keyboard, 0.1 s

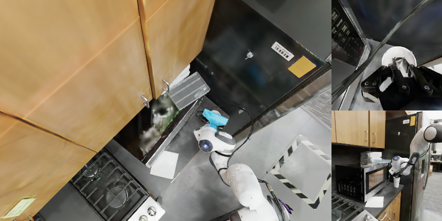R 285 1459 371, 28 75 60, 90 0 -43, 25. Camera 1589, 0 96 28, 100 0 0

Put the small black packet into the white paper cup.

> x21
